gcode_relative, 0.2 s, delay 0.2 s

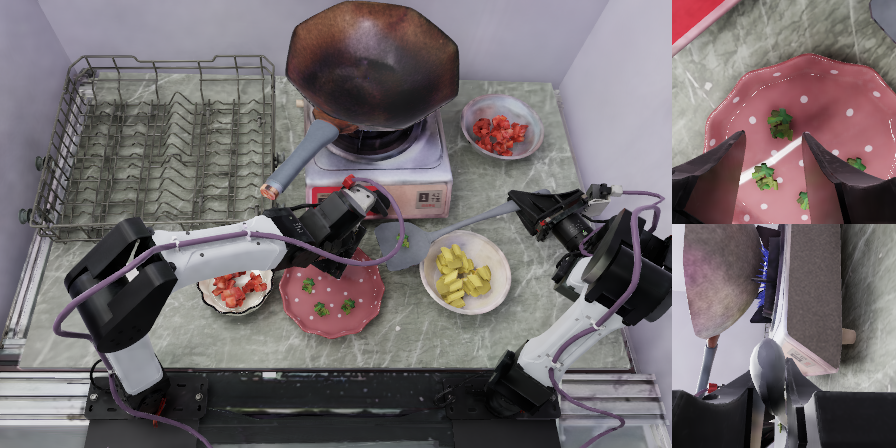R 346 -355 124, 87 49 -3, 5 -16 -99, 13. L 249 -4 65, 48 -30 -82, -55 -83 -2, 43. Camera -179 23 956, 48 -4 -87, -1 -100 4

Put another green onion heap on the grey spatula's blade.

T1 G91 G1 X0.0 Y0.0 Z0.0 A0.0 B0.0 C0.0 S0.0
T2 G91 G1 X0.7 Y-1.5 Z-7.6 A-0.2 B0.0 C0.3 S44.2
